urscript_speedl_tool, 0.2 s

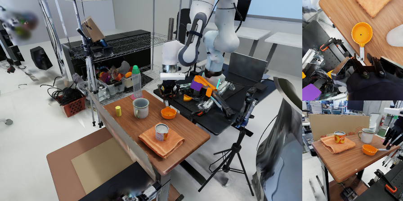R 109 579 829, 1 97 -25, -100 1 -2, 47. Camera 642, 0 58 81, 100 0 0

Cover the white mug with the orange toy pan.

speedl(in_tool([0.000, 0.003, 0.056, 0.01, -0.01, 0.01]), a=5)
rq_move(118)
